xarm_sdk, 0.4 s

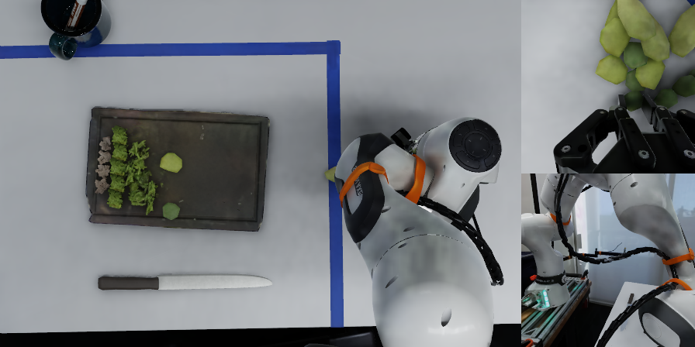R 496 -315 13, 0 0 -100, 86 51 0, 29. Camera 450 -32 1117, 7 -1 -100, -15 -99 0
arm.set_servo_cartesian([495.8, -315.2, 12.7, 179.9, 0.2, 120.4])
arm.set_gripper_position(275)

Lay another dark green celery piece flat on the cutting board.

arm.set_servo_cartesian([495.4, -315.1, 38.9, 179.9, 0.2, 120.4])
arm.set_gripper_position(0)
